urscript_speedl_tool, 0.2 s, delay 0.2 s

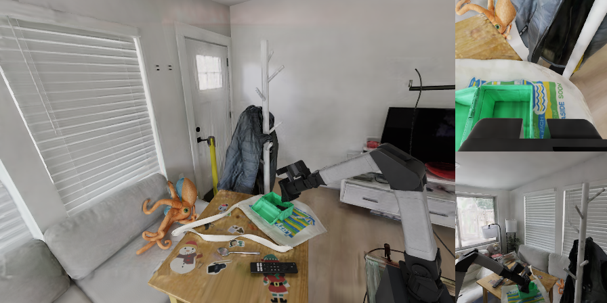R 241 564 747, -41 66 63, 85 1 53, 1. Camera 621, -2 36 93, 100 6 0

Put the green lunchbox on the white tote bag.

speedl(in_tool([0.000, 0.000, 0.000, 0.00, 0.00, 0.00]), a=5)
rq_move(255)
